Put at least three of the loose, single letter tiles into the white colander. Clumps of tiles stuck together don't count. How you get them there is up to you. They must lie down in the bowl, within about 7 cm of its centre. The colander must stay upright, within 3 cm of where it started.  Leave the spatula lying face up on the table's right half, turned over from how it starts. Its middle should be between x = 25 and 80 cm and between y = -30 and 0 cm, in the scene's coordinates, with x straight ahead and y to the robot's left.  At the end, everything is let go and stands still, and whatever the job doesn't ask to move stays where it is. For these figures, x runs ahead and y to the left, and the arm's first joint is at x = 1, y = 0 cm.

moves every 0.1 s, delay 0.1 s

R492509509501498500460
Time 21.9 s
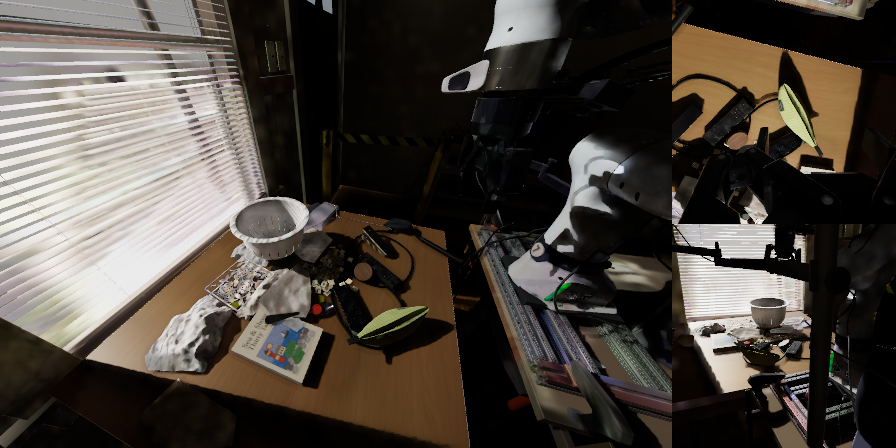C539 R566551328505599486490486401088e680462334

R483518517501496501460
R475526526502493501460
R479522523501495501460
R477524526502494500467
R474524528502493501477
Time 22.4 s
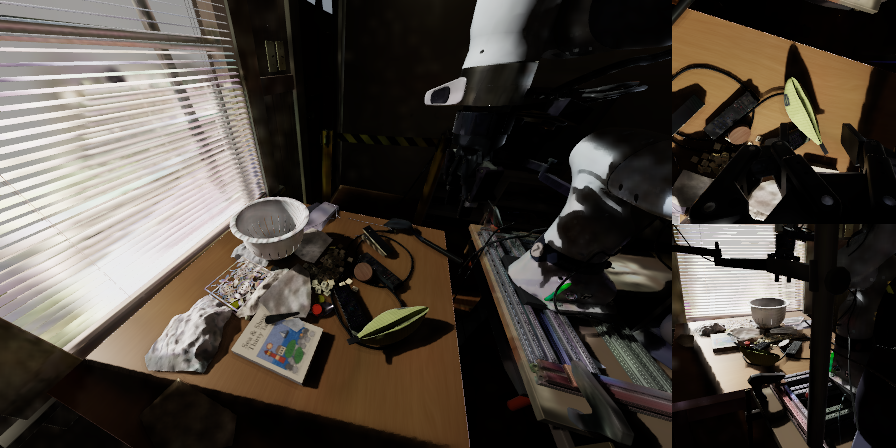C539 R561557333505599486495487401049e674460335

R470526531503492502487
R476518525502494501500
R474519526502494501500
R471520528502493501500
R467523532502492501500
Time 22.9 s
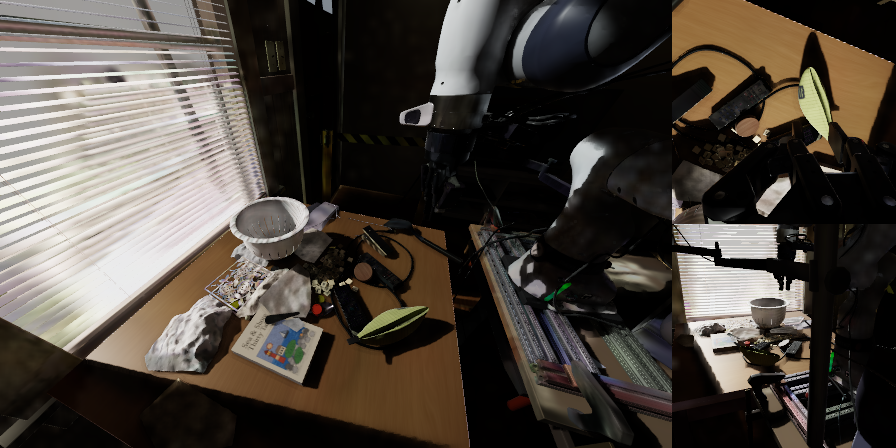C539 R554566341505599488502488401031e662456337

R474518525502494501500
R473520527502494501500
R471522528503493501500
R468524532503492501500
R474518526502494501500
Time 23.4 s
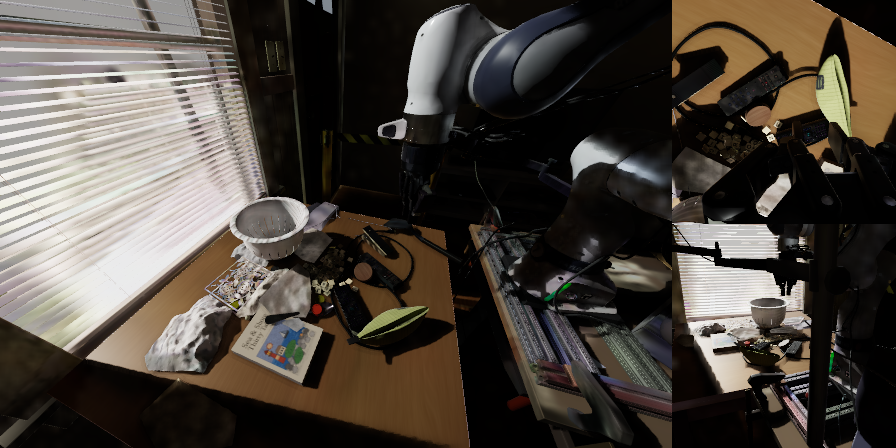C539 R546574349504599490510490401031e649455339

R472520527502494501500
R470522529503493501500
R467525533503492502500
R474519526502494501500
R473521527502493501500
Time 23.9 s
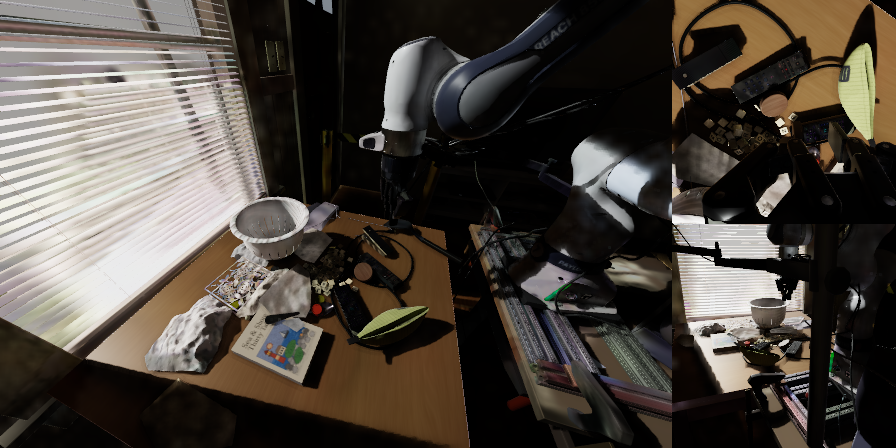C539 R538582357503600492517492402031e636455342

R470523529503493501500
R467525533503492502500
R474520527503494501500
R473522528502493501500
R470523529503493501500
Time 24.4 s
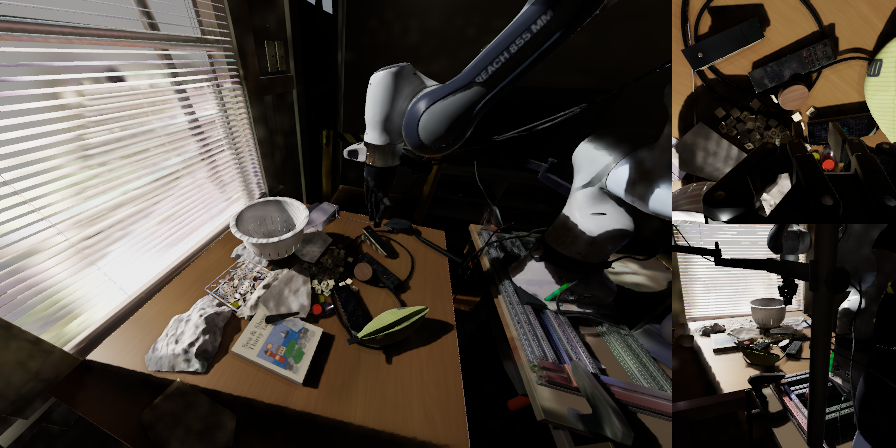C539 R530590365503600494524494403031e623458344

R467526533503492502500
R473520527502494501500
R473522528502493501500
R470523529503493502500
R468524531503492502500
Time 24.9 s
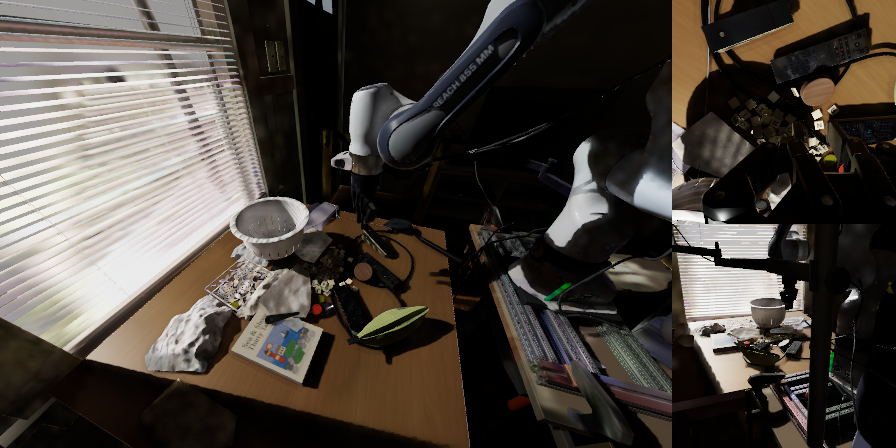C539 R522599373502600496531495405031e611462348

R473520526502494502500
R475519524502494501500
R477516522502495501500
R479514520502495502500
R481512519502495502500
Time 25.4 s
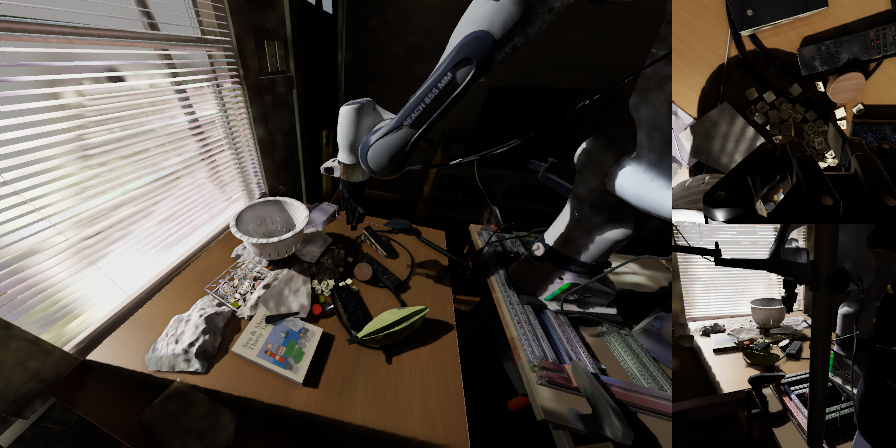C539 R515606380502600498537497407031e602468351

R483510517502496502500
R485508515501497501500
R486506513501497501500
R487505512501497501500
R488505511501497501500
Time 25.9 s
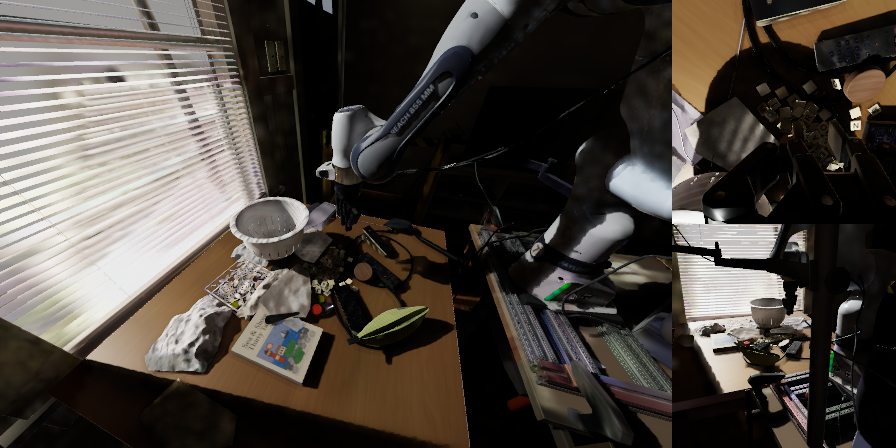C539 R512610384501600499540498408031e598471352

R488505511501497501500
R490504510501498501500
R492503508
R493501507
R494500506
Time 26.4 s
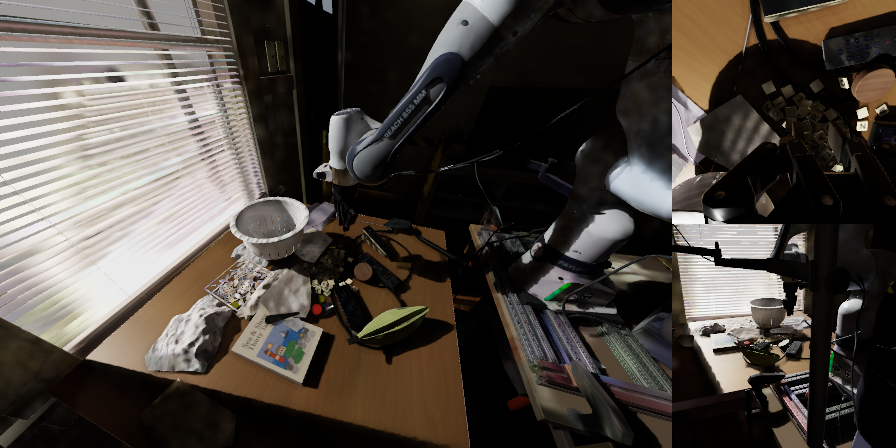C539 R510611385501600499541498409031e596473353

R494499506
R494499506
R495499505
R497500503
R498501501
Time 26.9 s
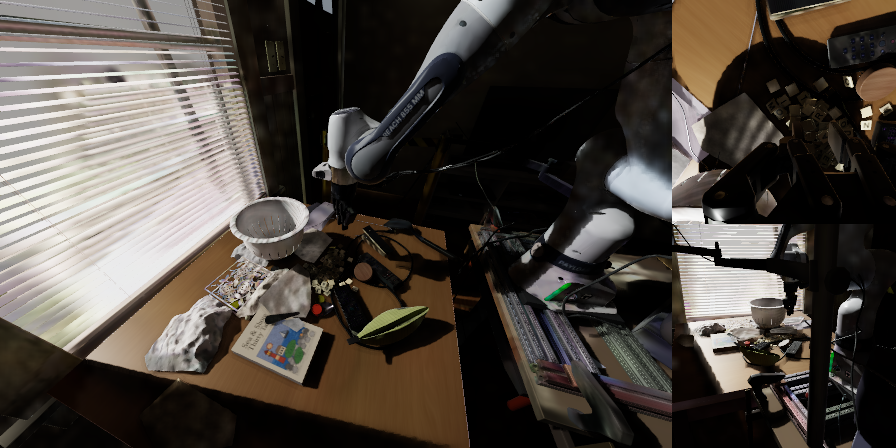C539 R509611387501600499542499409031e595473354

hold
hold
hold
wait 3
R500512508500492501500
R499525515500485501500
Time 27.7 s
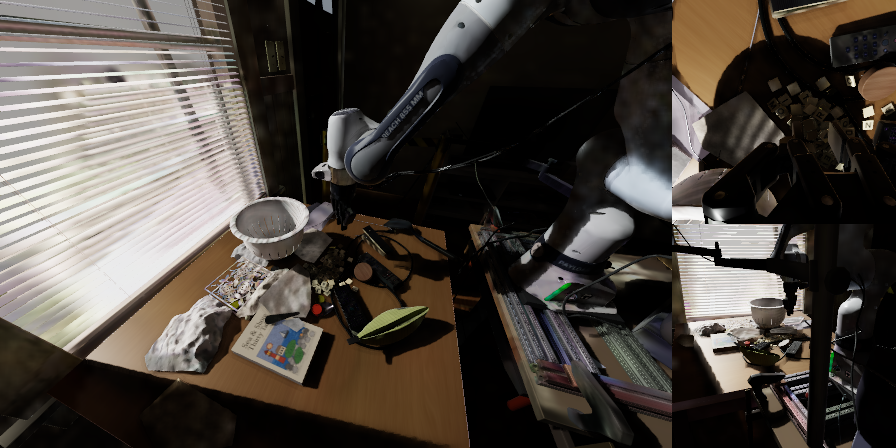C539 R508611387500600500543500410031e595474354

R499528516500485500500
R498535520500483500500
R495538522500480500500
R494532518500483500500
R494535518500482500500
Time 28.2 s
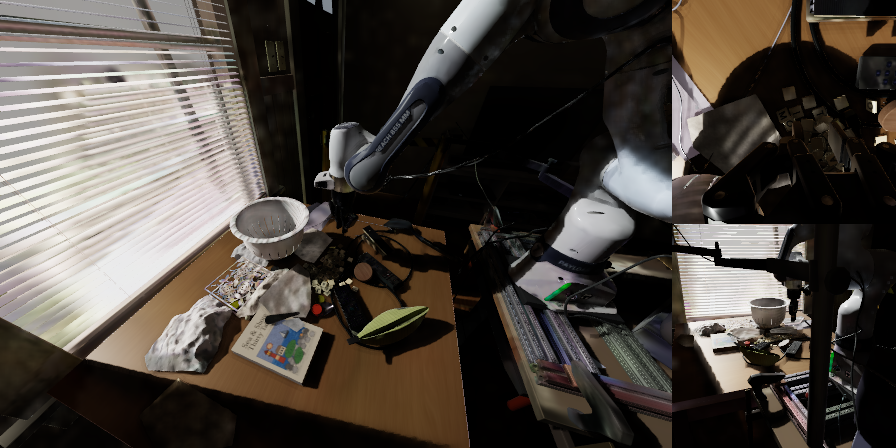C539 R509622394500600500561500421031e590479359

R494537516501480501500
R494532513500483501500
R496532509500489501500
R496529505500494500500
R497525503
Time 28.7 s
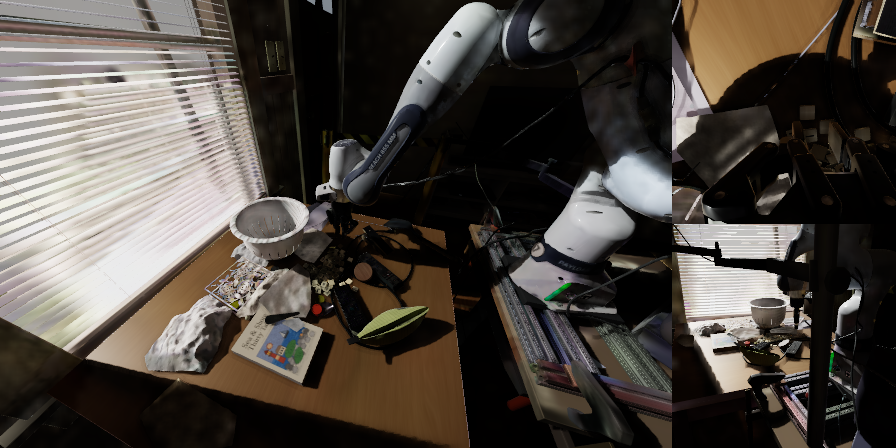C539 R508634399499600500575501434031e585488365

R497522501
R497518501
R498515501
R498512501
R499511501
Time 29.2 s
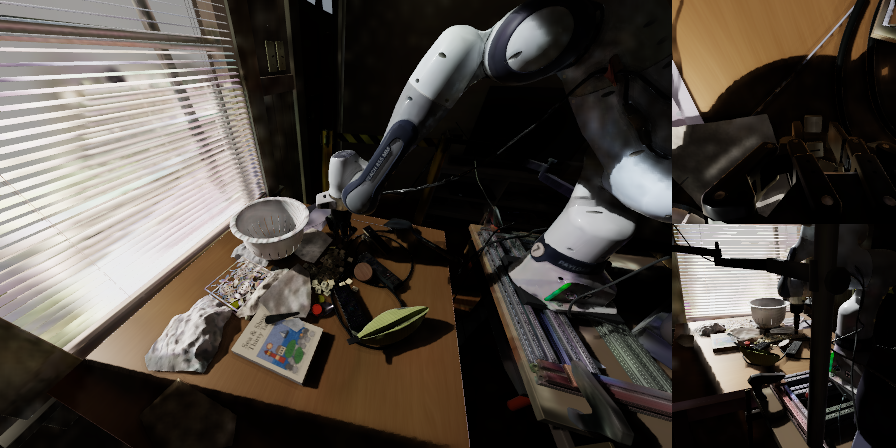C539 R508642399499600500577500436031e582493367

R499510501
R499511502
R499509502
R499506502
R499503501
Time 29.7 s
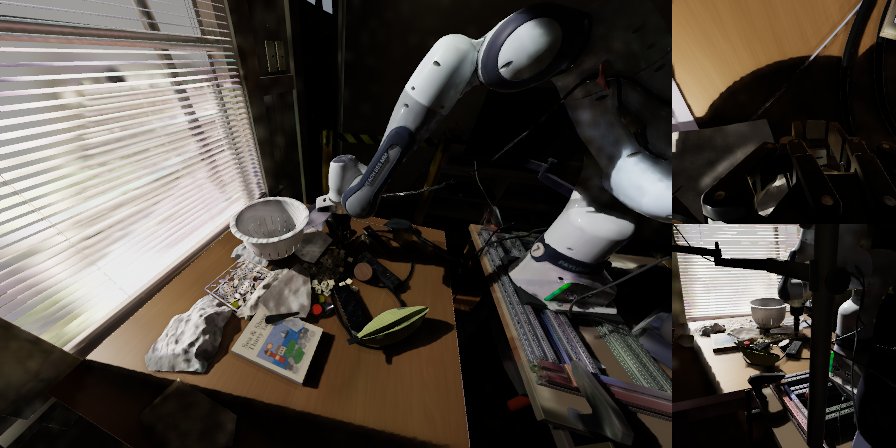C539 R507645399499600500577500436031e581495368

hold
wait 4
R500502499
R500503498
R501504498
R502505497
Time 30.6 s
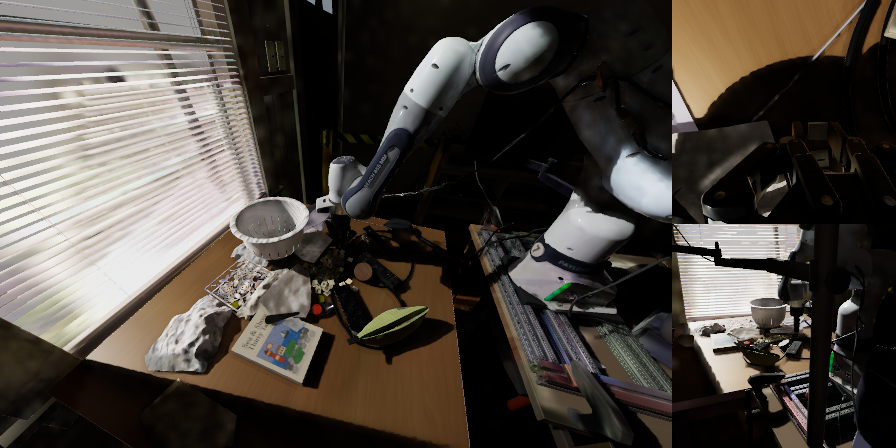C539 R507646399499600500577501436031e580496368

R502505497500500499500
R503505497
R503504497
R500500500
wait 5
R501500500500500500469
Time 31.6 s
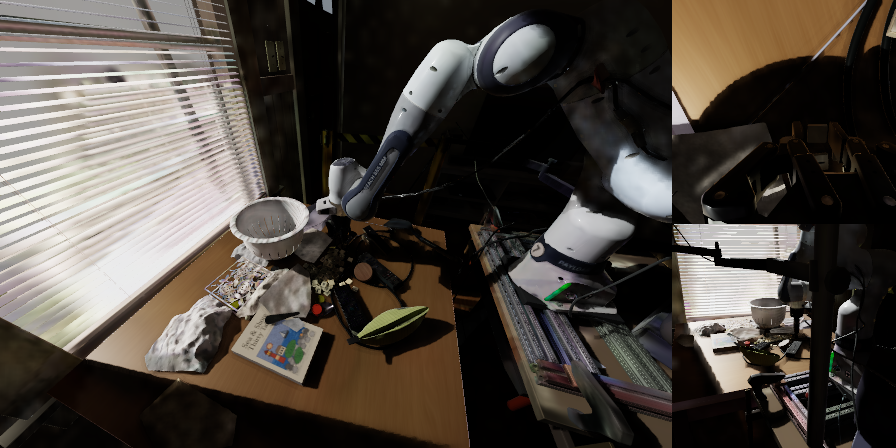C539 R508647399499600500577500436031e580497368

R501499500500500500469
R502498499500500500472
R503497499500500500483
R503497499500500500483
R503497499500500500483
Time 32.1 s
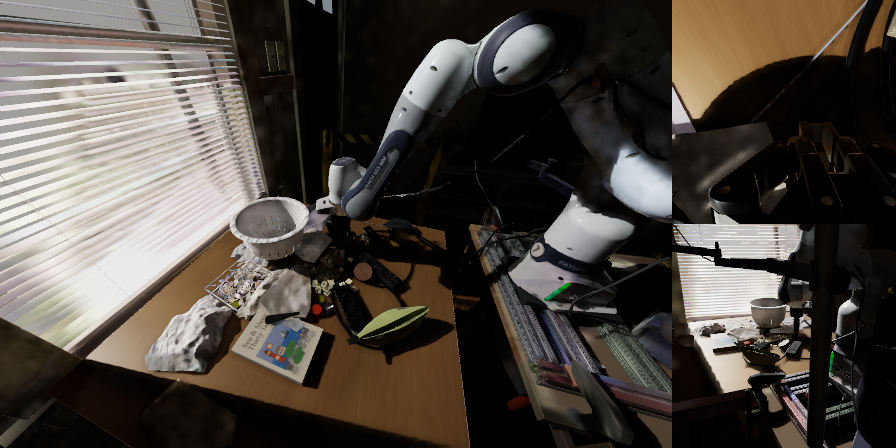C539 R507647399499600500577501436017e580497368

R503497499
R503497499
R503497499
R503497499
R503497499
R503497499
R503497499
R502497499
R501498499
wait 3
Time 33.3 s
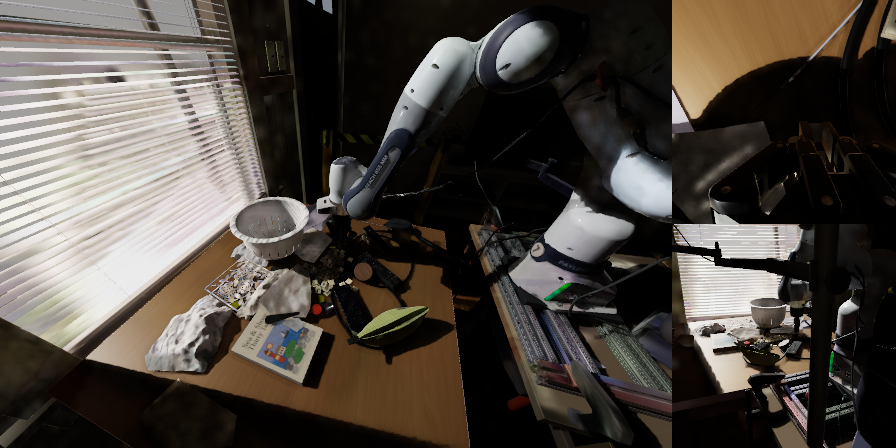C539 R508646399499600500577500436017e581495368

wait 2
R499477500500502500490
R499453500500504500490
R500432500499513501490
R504420498498521500490
R507416495497526500490
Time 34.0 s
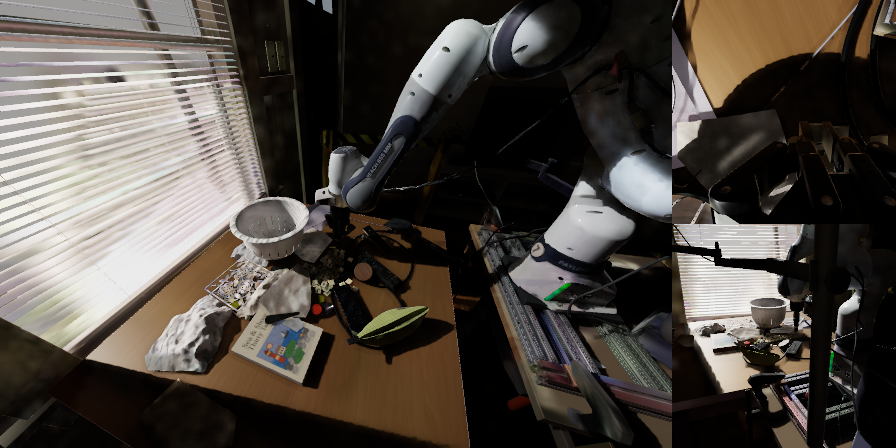C539 R506635400497600501573503432017e585489366

R508418493497528500490
R501427491497529500490
R493436489497530500490
R479450488496530500490
R468460489496530500490
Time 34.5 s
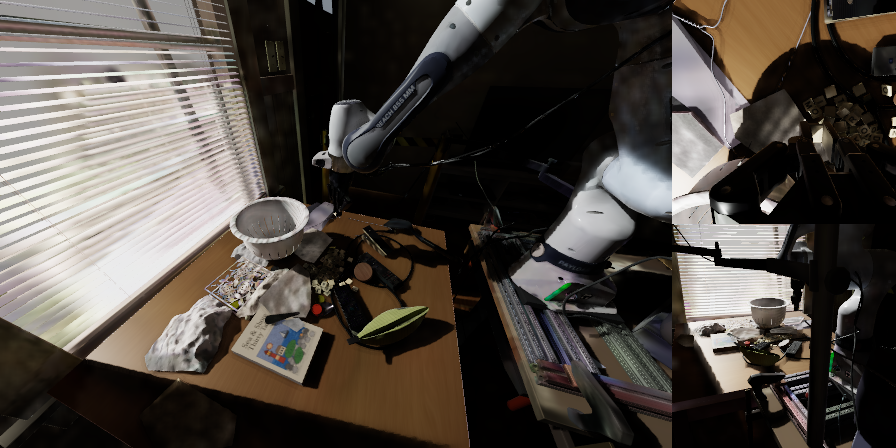C539 R504606401493600502547505412017e596475359

R458473491496528500490
R451483493497526500490
R453492495497522500490
R450501496497520500490
R447506497497520499490
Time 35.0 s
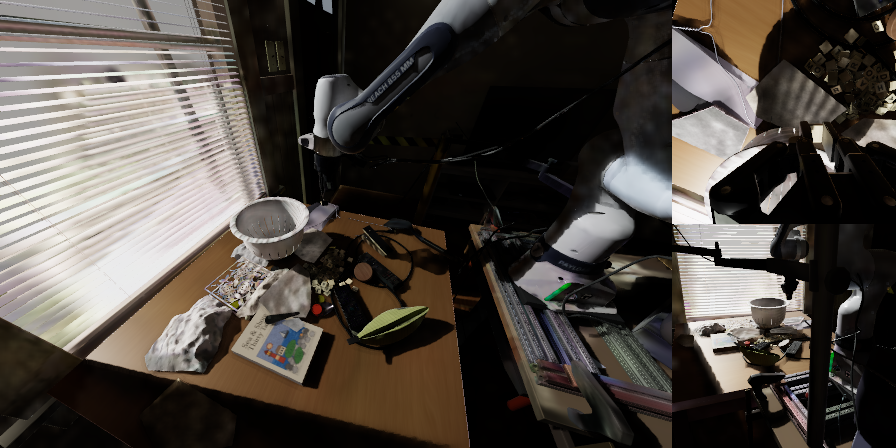C539 R492594398490599502518504402017e595474356

R443508497497520499490
R454508498497515499490
R453512497497516499490
R451516497497518499490
R451517497497518499490
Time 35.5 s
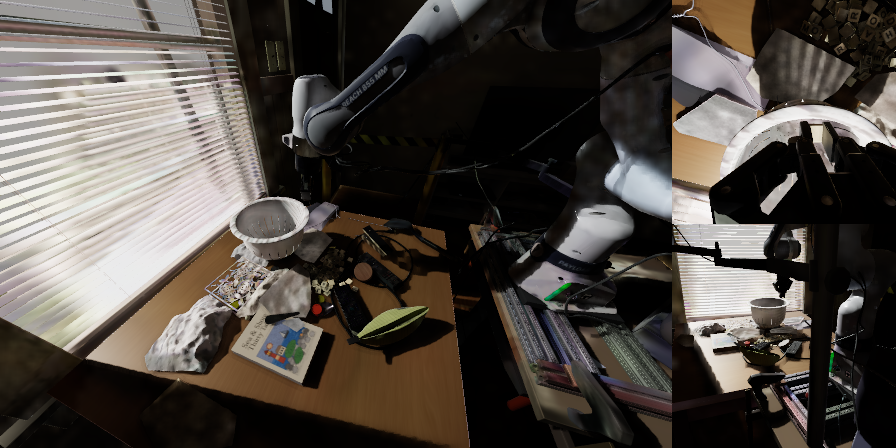C539 R477595397489599503498502400017e586482356

R450524496498518499490
R450531495498519499490
R456532495498517499490
R461539495498511499490
R466545495498507498490
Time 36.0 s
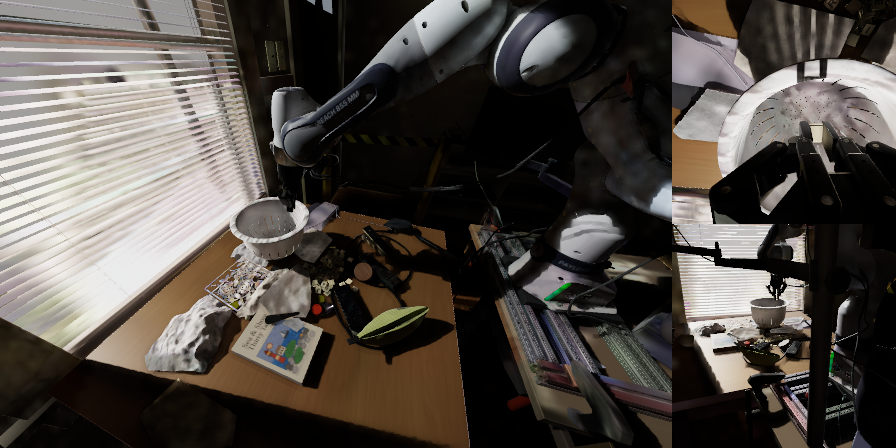C539 R463601396488599504477501403017e577495356

R469550496498504498490
R475541496498503498490
R481543496
R485545496
R488548496
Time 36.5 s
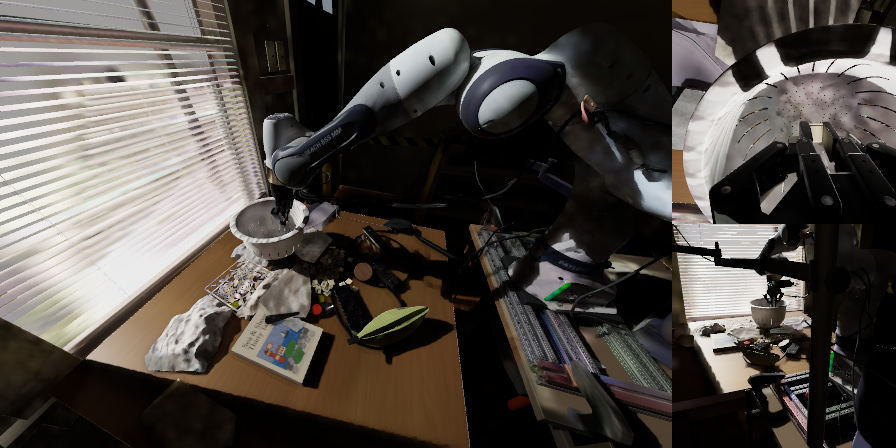C539 R456616396488599504474501403017e570509357

R489542496
R490539497
R489534498
R489531498
R489528498
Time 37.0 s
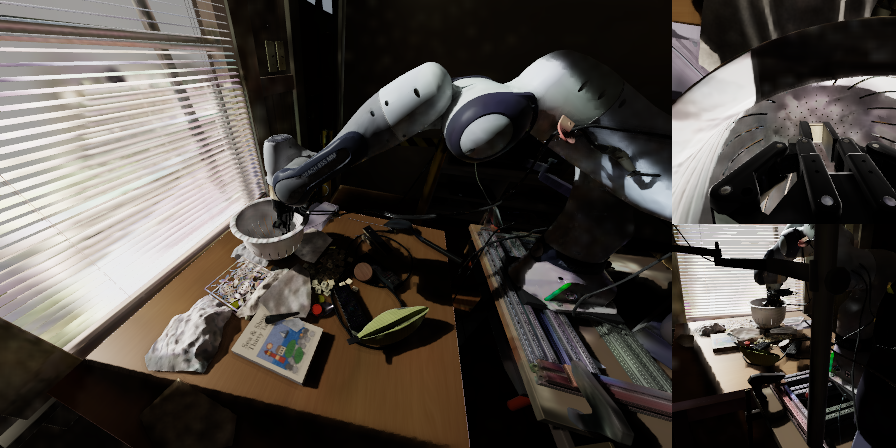C539 R456629396491599504474501403017e568519358

R490525497
R490522497498502502490
R490519496498502502490
R491518496498502502490
R491518496498502501490
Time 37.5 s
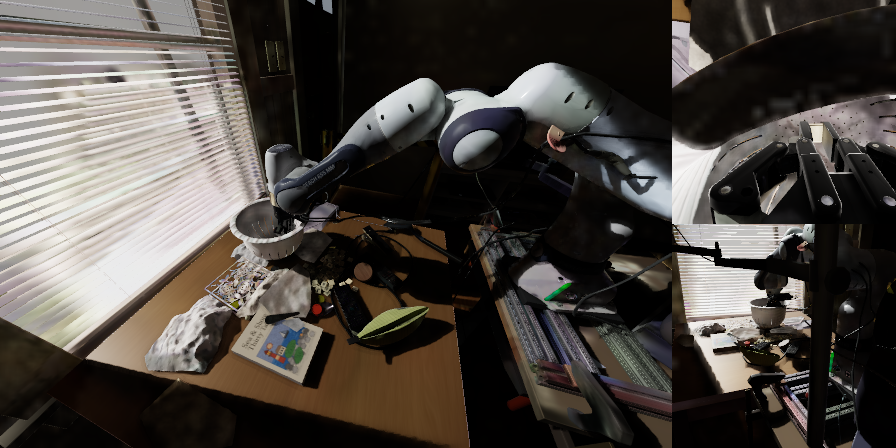C539 R456635396490599504474502403017e567524358

R492518496498502501490
R492516496498502501490
R493514496498502501490
R493511496498502501490
R493509496498502501490
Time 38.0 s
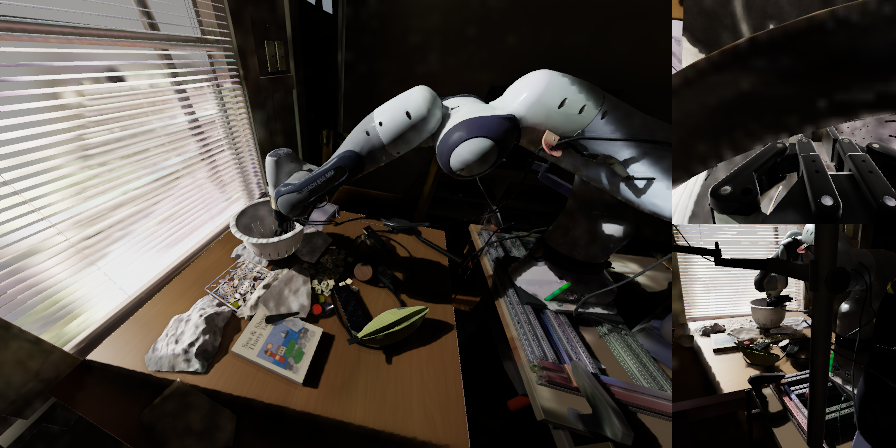C539 R455637396490599505475502403017e566527358

R493508496498502501490
R493508495498502501490
R494508496
R495505497
R496501498
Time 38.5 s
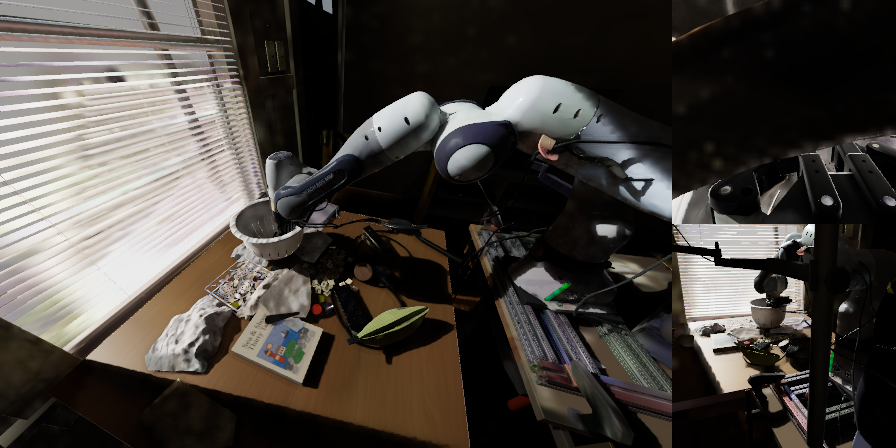C539 R454640395490599504473501404017e566529358

R498497499
R500496499
R502497499
R503498499
R503499499
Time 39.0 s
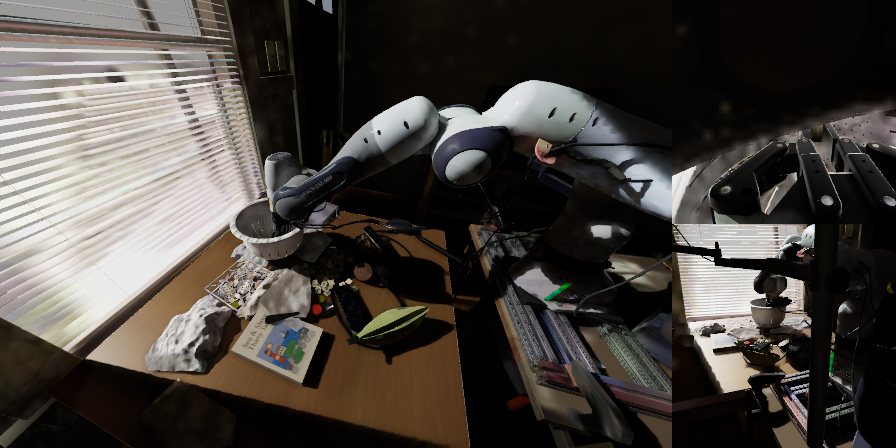C539 R453640395489599503473500404017e566531358

R503499499
R502499499
R502499499
R502499500
R502499500
R502499500
R502499500
R502499499
R502499499
R502499499
R502499500
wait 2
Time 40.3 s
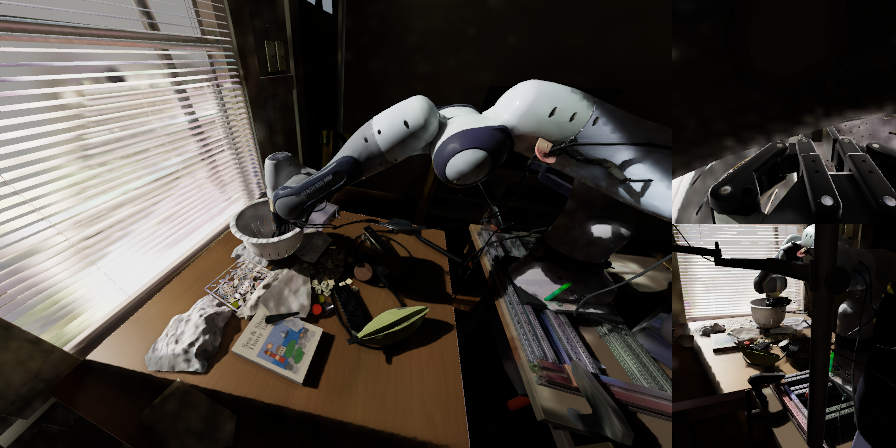C539 R453640395489599503473500404017e566531358

hold
hold
hold
hold
hold
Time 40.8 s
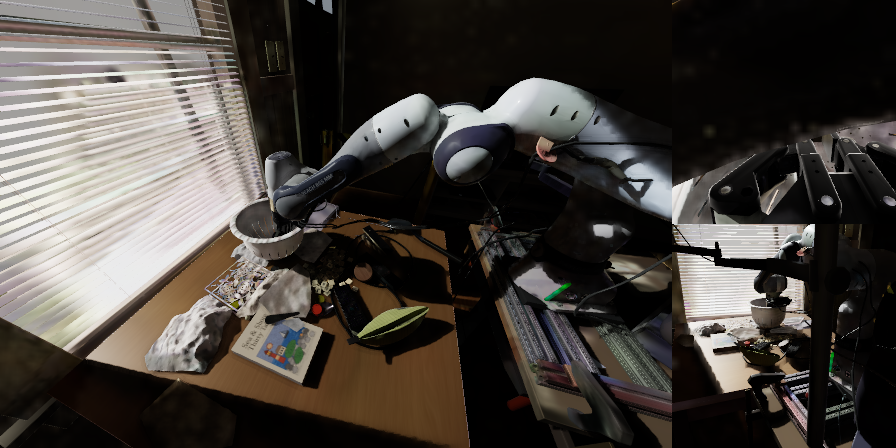C539 R454640395490599503473500404017e566530358

R499500500500500501518
R499500500500500501518
R499500500500500501518
R498500501500500501509
R498500501
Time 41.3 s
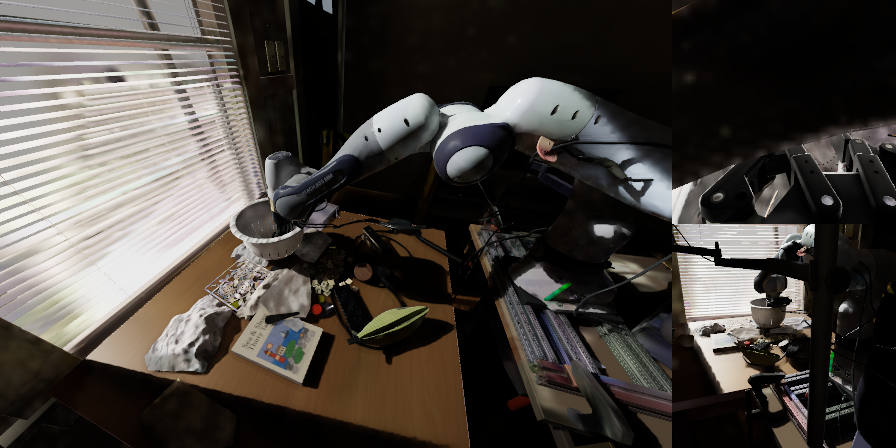C539 R454640395490599503473500404035e566530358

R498500501
R498500501
R498500501
hold
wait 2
R500477500
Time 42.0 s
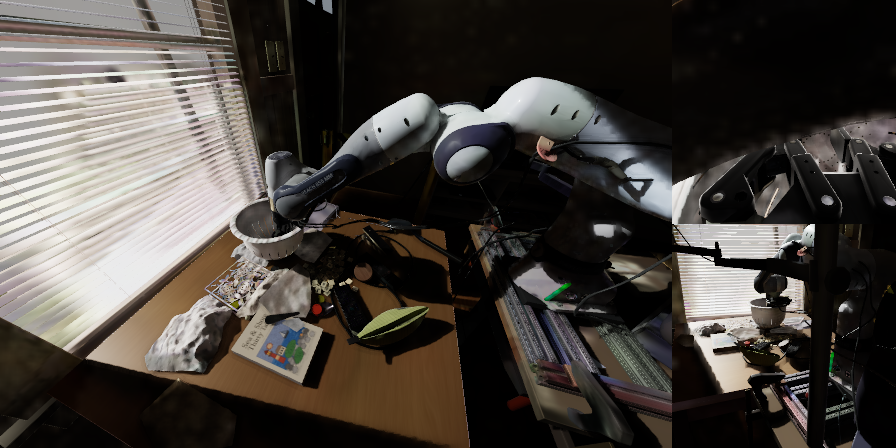C539 R454639395489599503472500404035e566529358

R500453499
R502431499
R506418498
R520416495500499497500
R531420493500499495500
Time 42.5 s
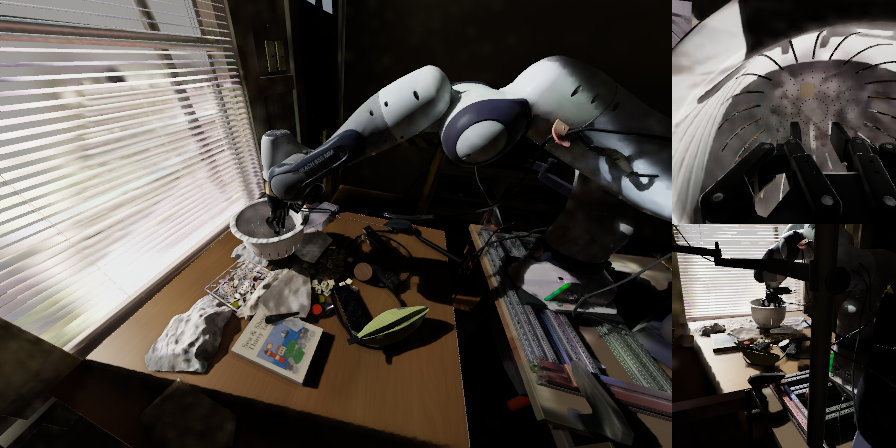C539 R450621396485599503472499404035e568518358

R541438492501493494500
R546453493503486494500
R550470495504480494500
R550479496505476495500
R550486497506474497500
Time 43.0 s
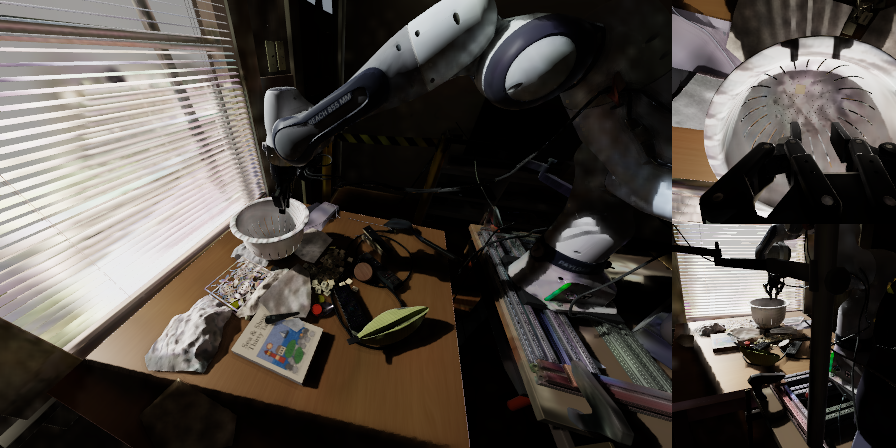C539 R460599395487599502486500401035e576496356

R549489498506473498500
R552492498506473498500
R553494499506473499500
R552497500506473499500
R550499500505472500500
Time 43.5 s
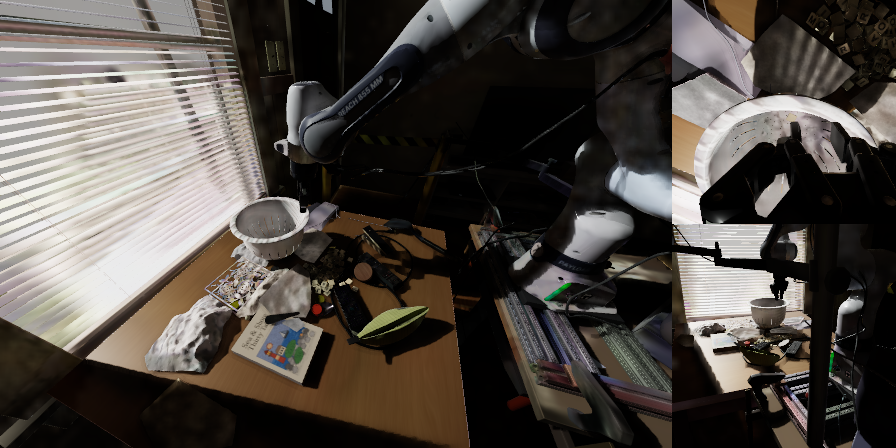C539 R477597393488599504521506402035e586482355

R545502501505472500500
R541504502505473500500
R536508503506473500500
R532512503506473500500
R526520504506473500500
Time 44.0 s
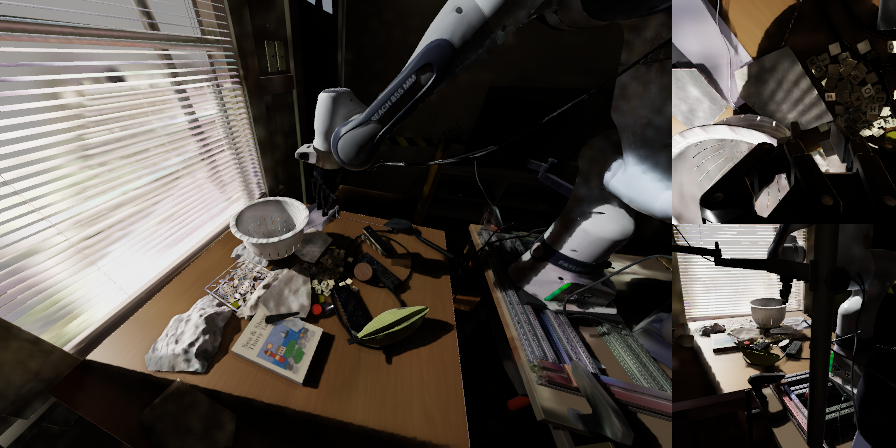C539 R493601392488599504554510417035e595474356

R522527505506473500500
R514535506506474500500
R506540507505474501500
R498533508504481501500
R493537510504482501500
